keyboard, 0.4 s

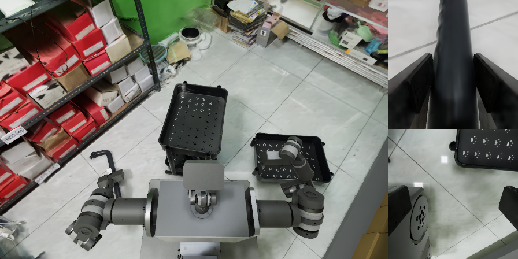R 425 1102 423, -2 100 1, 100 2 2, 86. L -583 1409 504, -28 70 66, 92 1 39, 38. Camera 1430, 0 86 52, 100 0 0

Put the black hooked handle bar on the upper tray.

L> d2 r7 x30
